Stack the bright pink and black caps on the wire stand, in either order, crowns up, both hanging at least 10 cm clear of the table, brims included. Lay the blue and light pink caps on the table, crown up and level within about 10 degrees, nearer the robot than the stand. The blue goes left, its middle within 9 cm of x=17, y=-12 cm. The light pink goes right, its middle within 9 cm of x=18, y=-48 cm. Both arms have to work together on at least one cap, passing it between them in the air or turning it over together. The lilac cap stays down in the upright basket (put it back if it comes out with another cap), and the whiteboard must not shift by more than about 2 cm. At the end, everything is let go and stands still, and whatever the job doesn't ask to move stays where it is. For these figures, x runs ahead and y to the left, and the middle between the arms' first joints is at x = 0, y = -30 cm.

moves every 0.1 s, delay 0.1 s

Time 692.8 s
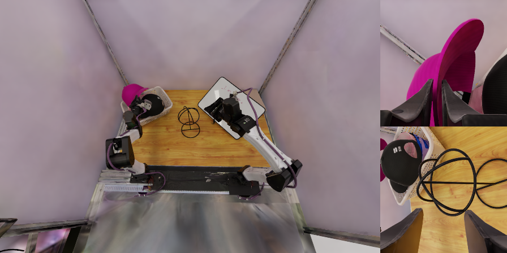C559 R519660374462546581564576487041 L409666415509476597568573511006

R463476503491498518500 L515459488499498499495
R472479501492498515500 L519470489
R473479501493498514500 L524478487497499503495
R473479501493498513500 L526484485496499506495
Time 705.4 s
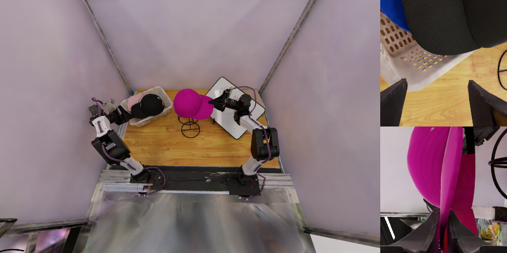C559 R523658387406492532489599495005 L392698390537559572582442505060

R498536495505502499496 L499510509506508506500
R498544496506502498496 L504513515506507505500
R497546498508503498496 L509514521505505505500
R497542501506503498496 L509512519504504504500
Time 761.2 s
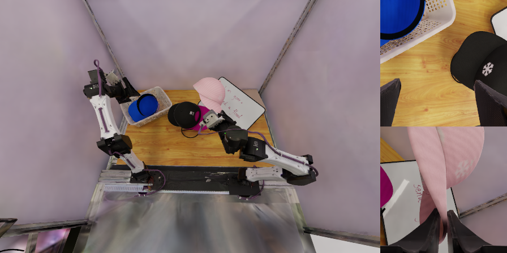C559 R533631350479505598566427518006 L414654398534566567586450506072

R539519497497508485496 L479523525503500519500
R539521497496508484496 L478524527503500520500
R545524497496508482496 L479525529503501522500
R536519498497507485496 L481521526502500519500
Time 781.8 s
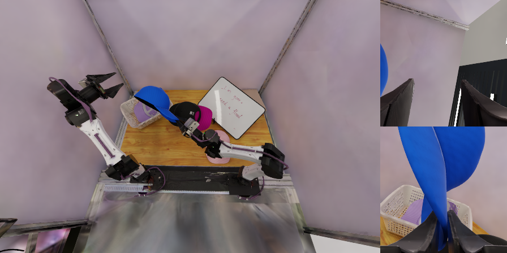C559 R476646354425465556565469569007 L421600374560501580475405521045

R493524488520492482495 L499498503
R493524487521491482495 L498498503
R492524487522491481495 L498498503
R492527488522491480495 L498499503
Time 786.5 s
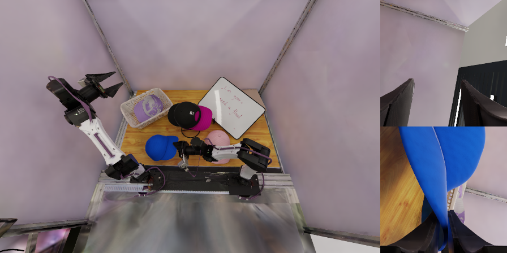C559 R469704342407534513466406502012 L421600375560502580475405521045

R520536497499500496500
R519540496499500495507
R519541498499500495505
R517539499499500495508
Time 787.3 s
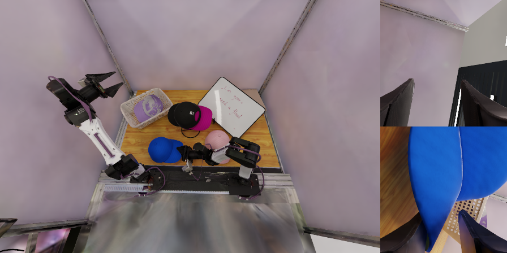C559 R474723340410542513458409503031 L421600375560502580475405521045

R511516499
R518503499
R527499498
R537495496
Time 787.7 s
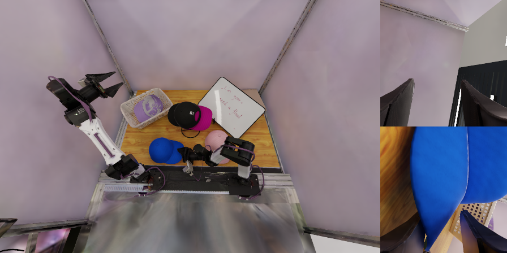C559 R476728340411544512456410503033 L421600375560502580475405521045

R540484496
R535466495
R533460493
R534459492496499496528
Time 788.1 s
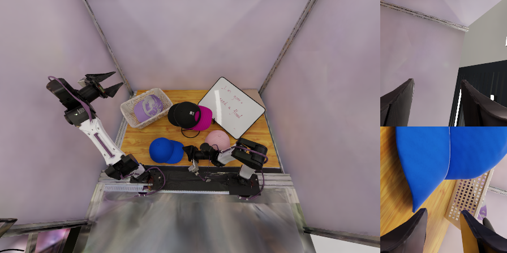C559 R484718341409539515461408500033 L421600375560502580475405521045

R537467491494499492528
R531494492492499489520
R521514493491499488500
R513530492491498488500
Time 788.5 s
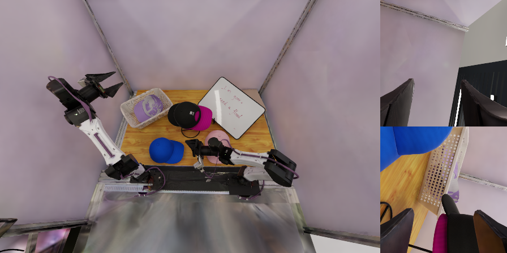C559 R491699340407534516466406497060 L421600375560502580475405521045

R511532494492499489500
R509523496494500493500
R508518497495500494500
R507515498496500496500
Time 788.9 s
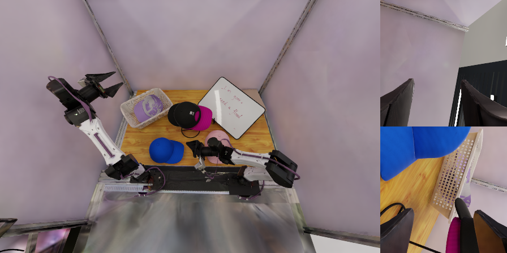C559 R492703339409540513459409501060 L421600375560502580475405521045

R505512498497500497500
R504508498
R502507497
R502505498
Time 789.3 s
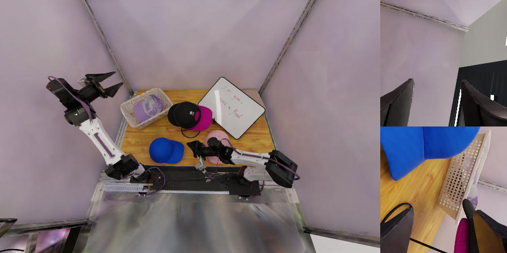C559 R493706339411543512457410503060 L421600375560502580475405521045

R501502499
hold
hold
R499498500
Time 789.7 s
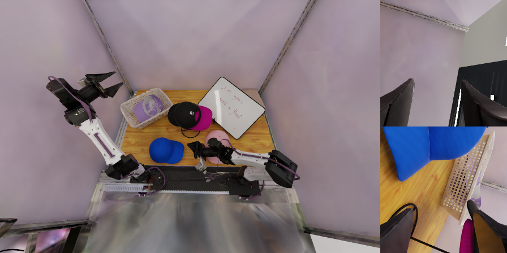C559 R494707338411544512456410504060 L421600375560502580475405521045

R499498500
R499498500
R499498501
R499498501
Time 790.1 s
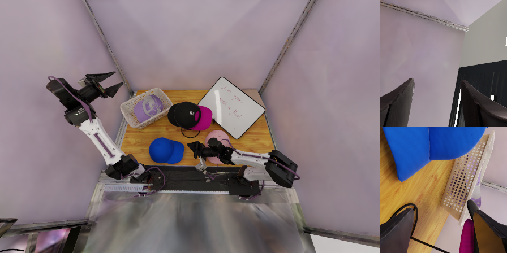C559 R494707338411544512456410504060 L421600375560502580475405521045

R499498501
hold
R499498501
R500498501
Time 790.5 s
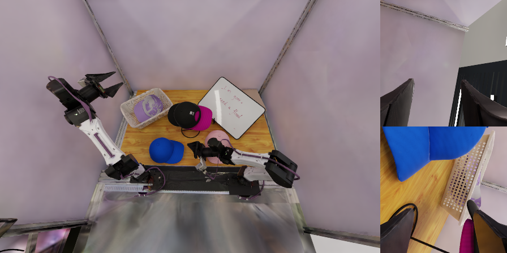C559 R494707338411544512456410504060 L421600375560502580475405521045

hold
hold
hold
hold
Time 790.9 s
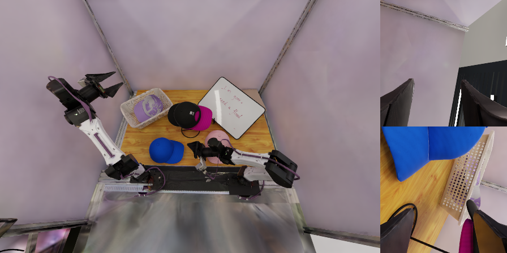C559 R494707338411544512456410504060 L421600375560502580475405521045

done
